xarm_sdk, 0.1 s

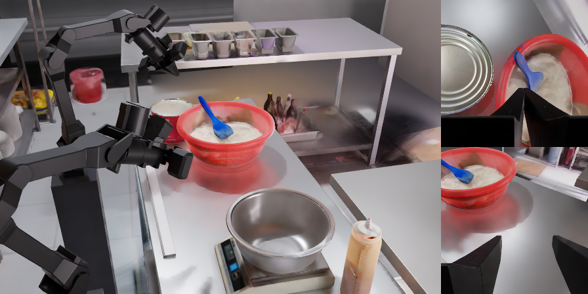R 286 -86 240, 73 50 -47, 57 -82 2, 44. L 370 401 266, 61 9 -79, 68 -57 46, 0. Camera 142 -1009 802, 23 84 -50, 96 -26 0
right.set_servo_cartesian([286.2, -86.2, 239.7, 177.4, -61.8, 37.1])
right.set_gripper_position(432)
left.set_servo_cartesian([370.4, 401.2, 266.5, 149.8, -24.1, 63.4])
left.set_gripper_position(0)

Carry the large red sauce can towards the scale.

right.set_servo_cartesian([271.8, -26.4, 218.9, 177.5, -65.6, 45.0])
right.set_gripper_position(439)
left.set_servo_cartesian([376.1, 424.8, 259.8, 148.3, -15.7, 74.4])
